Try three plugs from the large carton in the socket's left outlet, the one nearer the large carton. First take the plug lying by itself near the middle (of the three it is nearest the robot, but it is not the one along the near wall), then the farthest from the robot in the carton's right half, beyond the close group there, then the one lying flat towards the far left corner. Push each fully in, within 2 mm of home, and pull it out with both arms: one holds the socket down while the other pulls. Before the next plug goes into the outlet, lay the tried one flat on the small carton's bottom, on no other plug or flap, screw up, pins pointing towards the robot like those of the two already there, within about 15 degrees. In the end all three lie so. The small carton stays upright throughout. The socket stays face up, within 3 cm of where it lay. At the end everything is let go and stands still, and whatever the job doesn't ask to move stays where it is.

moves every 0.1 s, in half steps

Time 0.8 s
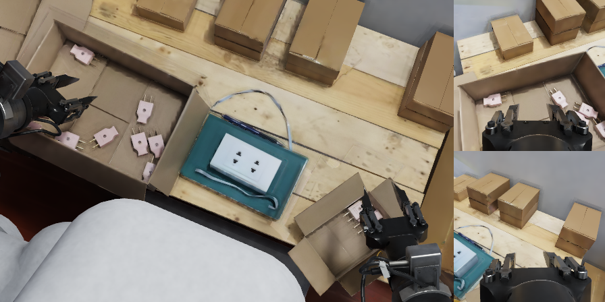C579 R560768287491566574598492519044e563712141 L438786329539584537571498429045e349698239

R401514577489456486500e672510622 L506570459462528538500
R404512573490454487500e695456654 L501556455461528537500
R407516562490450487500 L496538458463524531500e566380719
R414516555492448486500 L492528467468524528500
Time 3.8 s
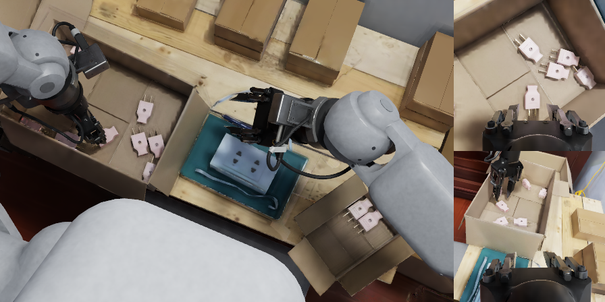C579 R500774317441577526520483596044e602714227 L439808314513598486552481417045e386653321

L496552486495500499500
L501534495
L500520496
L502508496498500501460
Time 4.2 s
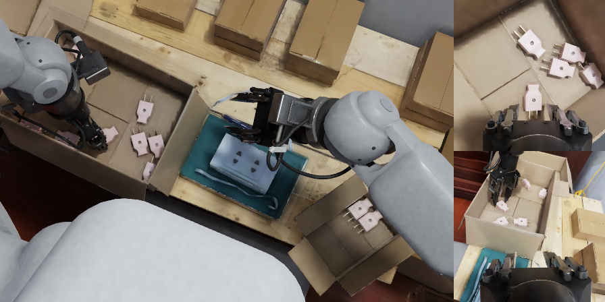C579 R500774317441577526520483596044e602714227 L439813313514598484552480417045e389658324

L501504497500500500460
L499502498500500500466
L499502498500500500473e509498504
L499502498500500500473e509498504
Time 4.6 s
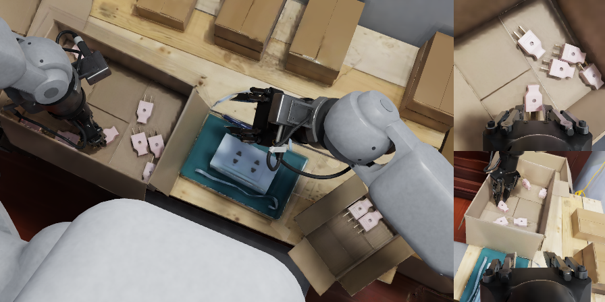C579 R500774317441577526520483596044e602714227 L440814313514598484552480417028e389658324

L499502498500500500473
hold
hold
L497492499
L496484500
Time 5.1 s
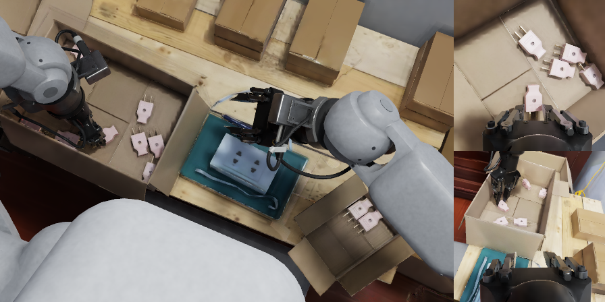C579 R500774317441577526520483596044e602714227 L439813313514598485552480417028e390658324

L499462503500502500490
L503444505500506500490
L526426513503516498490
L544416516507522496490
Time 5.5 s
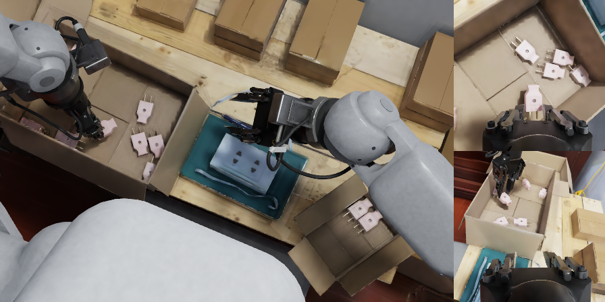C579 R500774317441577526520483596044e602714227 L442801315513598485546481414028e390648321

L572414516509534495490e556422497
L590420514511542496490e585420506
L605438513514548496490
L613452507511548496490
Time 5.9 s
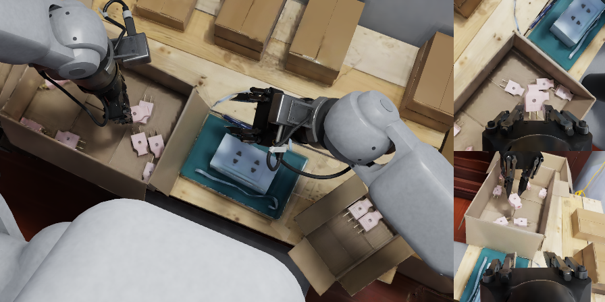C579 R500774317441577526520483596044e602714227 L457788318512599489523486404028e402636321

L620470503510548497490
L626482505511546496490e628478517
L616488504510542497490e628480508
L602490503509538499490
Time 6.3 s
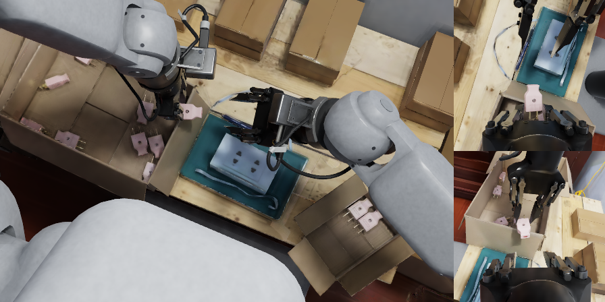C579 R500774317441577526520483596044e602714227 L483783319511599492488494401028e426631324

L570494505507526500490
L547496500504516500490
L519500501502506499490
L506502499
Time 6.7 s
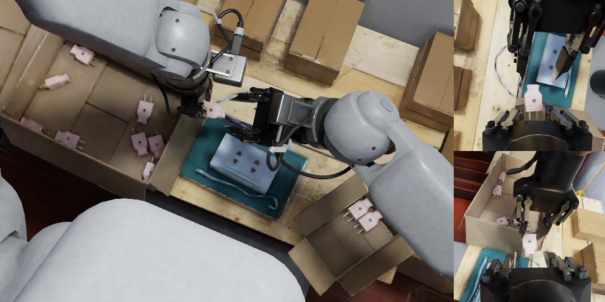C579 R500774317441577526520483596044e602714227 L491782319511599494478497402028e434630324

hold
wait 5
R495504503
R490508503
R479516508
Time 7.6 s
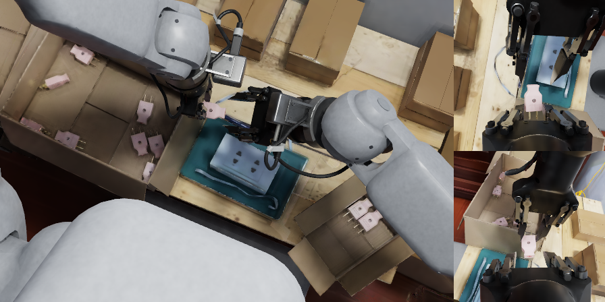C579 R499775318441577526520483596044e601715229 L491782319511599494478497402028e434631324

R473524509
R473526509
R479524508
R487518505
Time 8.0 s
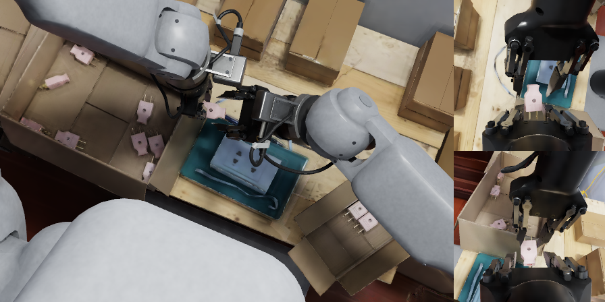C579 R494779320441577526520483596044e599718232 L491782319511599494478497402028e434631324

R492512502e501494509
R497506502500500500460e504490507
R498502501502498499460
R500500500500500500466
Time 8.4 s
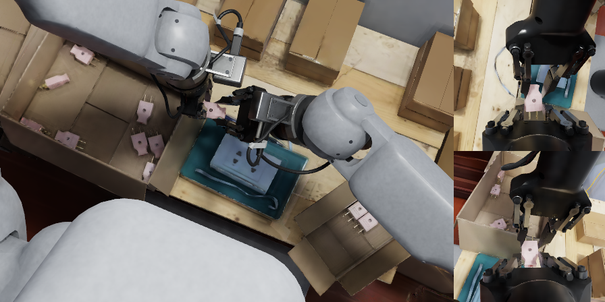C579 R494781320441577526520483597026e599717233 L491782319511599494478497402028e434631324

R500500500500500500474
R500500500500500500474
R498500501500500500474
L499498498498500501517
L499498498498500501517
L500498500500500500515
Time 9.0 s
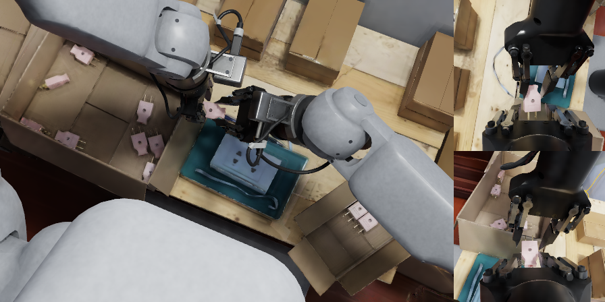C579 R493781320441577525520483597026e599717233 L491782319511599493478496402041e434631324

L500498504503500501505
R503500498 L498496504
R510500497 L496492500
R517500490510488497490 L489484502
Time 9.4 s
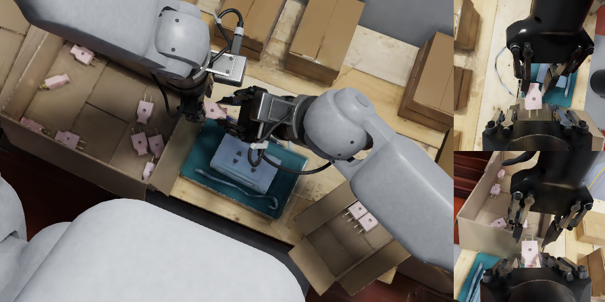C579 R494781320441577526518481597026e600716233 L491781319511599494478497402043e434630323

R520502486519476493490 L484478505
R519504482532460488490 L486480504498500497500e486476485
R516504479542448485490 L489486497496502493500e484482489
R512504477548440479490 L495502487496504489500
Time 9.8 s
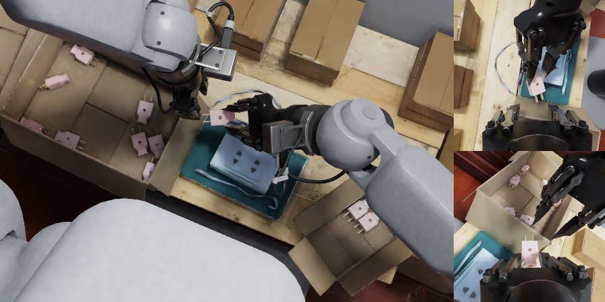C579 R498782317440575527485456589026e603711229 L490778319515599493477496403043e430627321

R510504478552438478490 L503514477494506485500
R508502479553436480490 L507526468494506485500
R510506478552436478490 L509528467491506484500
R508504479552438478490 L509530464490506483500
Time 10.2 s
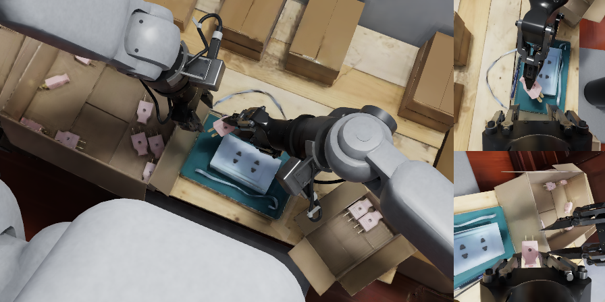C579 R499782313439574529442434547026e606707226 L492782314526596487471495404043e426632324

R509504476552438478490 L509530467493506483500
R510506478553438476490e504498472 L509530472493506483500
R510504478553438476490e505498474 L511530471493506483500
R507504477552440478490 L510530482493506483500
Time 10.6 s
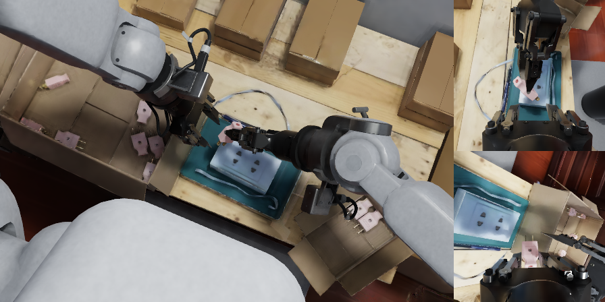C579 R501783309438572531422439487026e607705222 L495787308537591481465494406043e422640328

R509506476554440477490 L513528487493506481500e474552520
R508506474553440476490 L510530494494504482500e473552518
R507504477553440476490 L512530493494504482500
R508504482553442476490 L515528494494504482500
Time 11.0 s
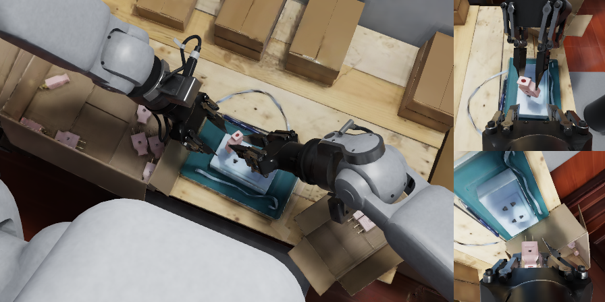C579 R503785305437571532432469434026e609701219 L498792306548584475460495408043e418649331

R509506481551444477490 L516528495494504482500
R508510482540456481490 L513530495494504482500
R508516486529468485490 L514530496496504481500
R502520492517482493490 L512528497497504483500
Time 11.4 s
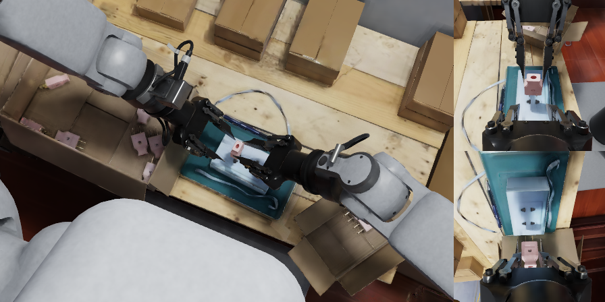C579 R504787302436570533453498412026e610698218 L502797304558576470456498410043e417659334

R505524497505494497490 L511524496496504486500
R502520499 L509516499497502490500
R499512498 L505512501499500494500e489526502
R499506498 L501506502e488514500
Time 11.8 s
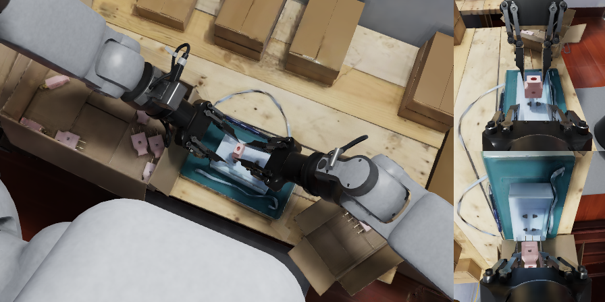C579 R505790302436570532454500411026e609699219 L503799303562571468454499411043e416665335

hold
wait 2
R499504498 L500504500
R499506498503500501490 L499506498
R498508497504500502490 L498508497
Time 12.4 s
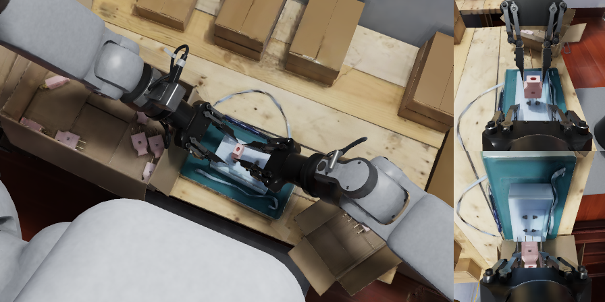C579 R504791302436569533454501411026e609699219 L503800303562571468454499411043e415666335

R499512494 L498508497
R502514496 L499508498
R502512499 L500508500
R500510500 L500506500
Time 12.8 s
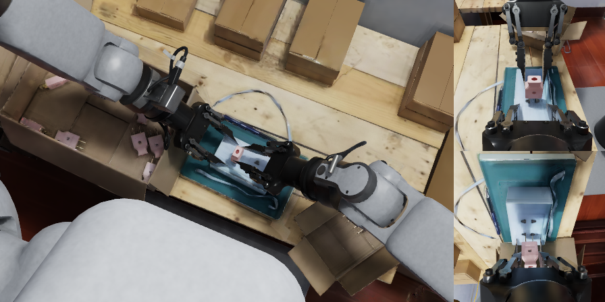C579 R504793301436569534454501411026e609700218 L503801303562571468455499411043e415667335

R500510500 L501504497
R502514499
R502516499
R502518499
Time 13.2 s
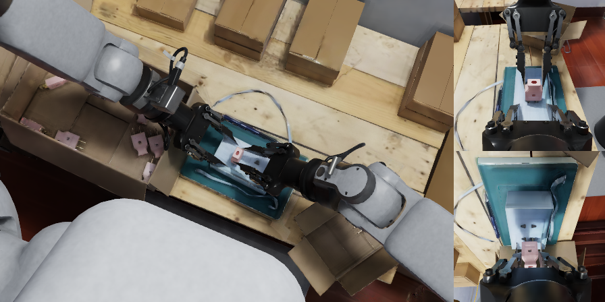C579 R504796301436569534454501411026e609701219 L503802303562571468455499411043e416667335

R500518500
R502516499
R502514499
R503508498
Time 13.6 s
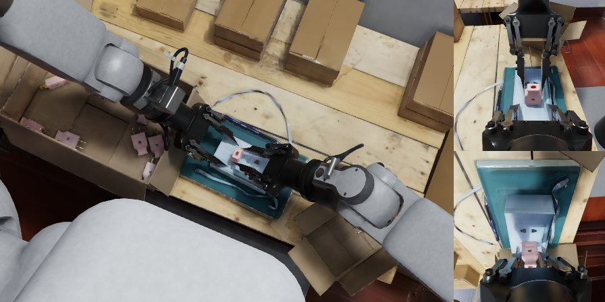C579 R504798302435568534454501411026e608702220 L503802303562571468454499411043e416667335

R502502499
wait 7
L500504500
L500506500
R502500499 L500506500
R502498499 L497506499
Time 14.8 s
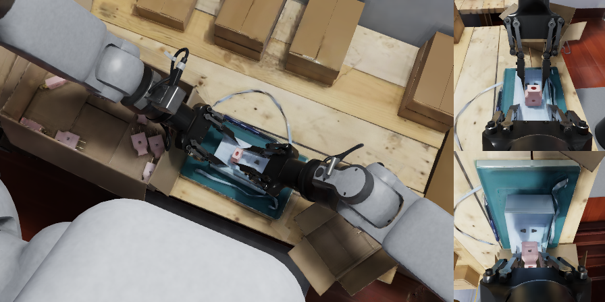C579 R504798302436569534454501411026e608702220 L503802302563571467454500411043e416668335

R500490500 L496506500
R500484500 L496506500
R497470502 L494506501
R495456503 L494506501
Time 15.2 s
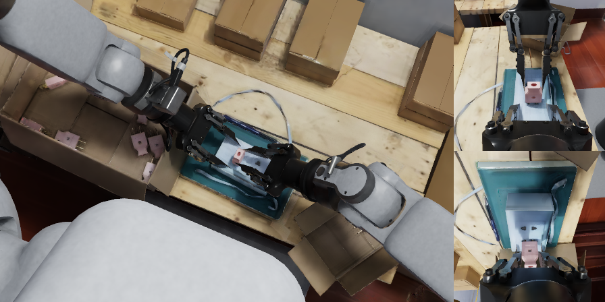C579 R505795301437570533454500411026e609701219 L504802302563570467454500411043e416667335

R495444503 L490498503
R498442501499502503490 L487490505
R514448492484510505490 L477466511506506503500
R528458484469516507490 L473442513511514503500
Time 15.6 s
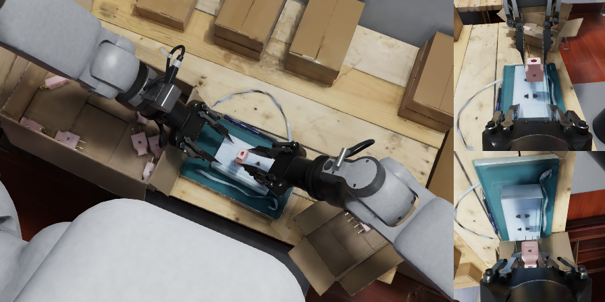C579 R506788299437571531451494413026e610697216 L500800303561573468453500412043e415665334

R553474476452530505490 L462424527525530506500
R567484468438538504490 L447422536534546510500
R578492463434544502490 L435438555543560514500e496398465
R583496467433548497490 L422460569547570517500e506416466
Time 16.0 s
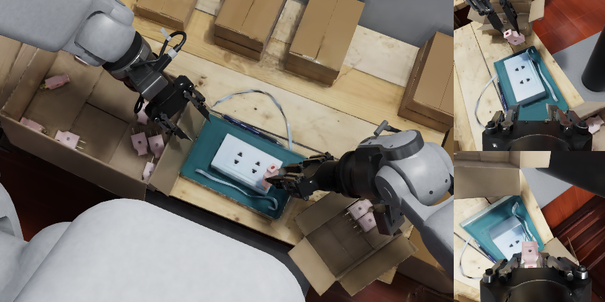C579 R519785290440579512432458440026e611692212 L489788311544584469427514433043e413645329

R584500465434550490490 L419486575541574518500
R589502466435550485490 L417506579535578521500
R598502458431552478490e472316614 L422530572530578524500
R610506458430556472490e445322627 L430542562526576524500e554512512
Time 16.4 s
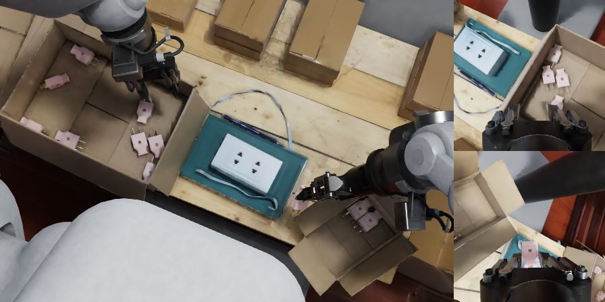C579 R532785281446583491417445493026e611667227 L471790326515596477402512488043e422637327

R612506462435556464490e424348628 L448548538514562520500e543530519
R608510462438554462490 L466548520506546515500
R590516463442554460490 L482534508505526509500
R584526465443552455490 L495522499502512503500
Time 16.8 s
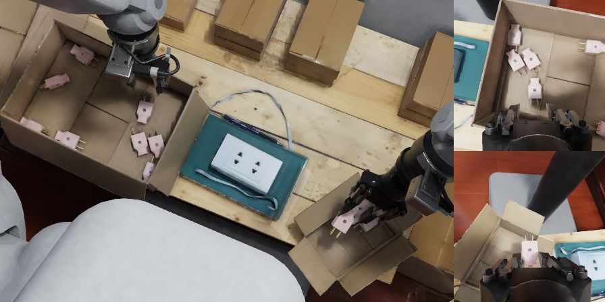C579 R552787271460586468418482554026e591642257 L462799332496599484403500523043e430642330

R568538469448548454490 L500508496
R555548475450546455490e430540594 L502502496
R544548481462536460490e466554560
R532544488473528470490
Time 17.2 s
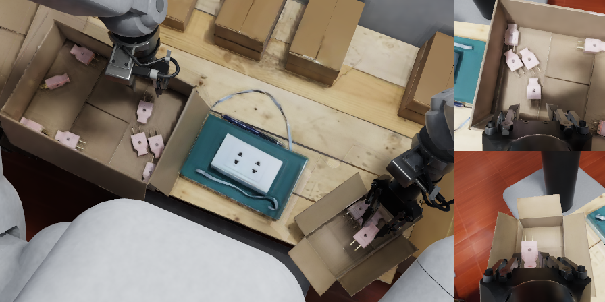C579 R562795266472582451440525576026e579648274 L462800332495599484403499525043e431643330

R516532495484516481490 L503498498
R512524500494506490490e526530489 L502498496
R505510501e535516477 L501498497
R498504504
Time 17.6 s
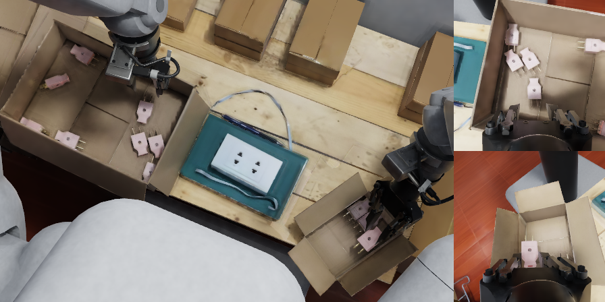C579 R564799265474581448445532577026e580653274 L462800332496599484403500525043e431643330

R496502505
R498502504
hold
hold
